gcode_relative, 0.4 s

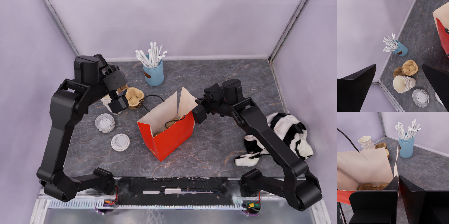R 297 -88 255, 54 66 -52, 70 -70 -15, 1. L 298 202 399, 77 -25 -59, -64 -43 -64, 85. Camera -150 0 971, 49 4 -87, 1 -100 -4

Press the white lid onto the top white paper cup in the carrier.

T1 G91 G1 X0.0 Y0.0 Z0.0 A0.0 B0.0 C0.0 S0.0
T2 G91 G1 X2.7 Y25.6 Z-125.8 A-5.9 B19.3 C17.1 S86.0
